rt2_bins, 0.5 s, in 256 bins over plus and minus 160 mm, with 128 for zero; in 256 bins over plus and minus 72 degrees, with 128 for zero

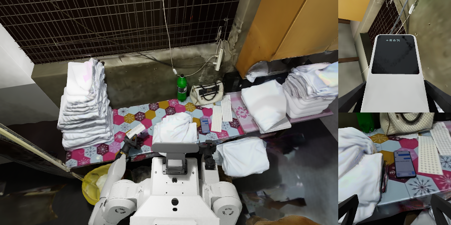R 453 -240 147, 93 0 -36, -1 -100 -1, 89. L 492 301 192, 75 -47 47, 66 50 -55, 68. Camera -117 7 1425, 55 2 -84, 2 -100 -1

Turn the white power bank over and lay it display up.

0 128 128 128 128 128 128 2 128 127 128 38 153 61 94
